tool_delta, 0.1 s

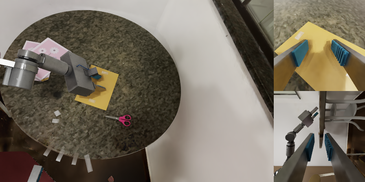R -125 666 65, 12 1 99, 0 100 -1, 23. L 27 640 400, 67 70 26, 37 0 -93, 50. Camera 666, 24 83 50, 96 -28 0

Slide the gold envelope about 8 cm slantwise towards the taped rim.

R503501499499500500499 L499500501500500500499
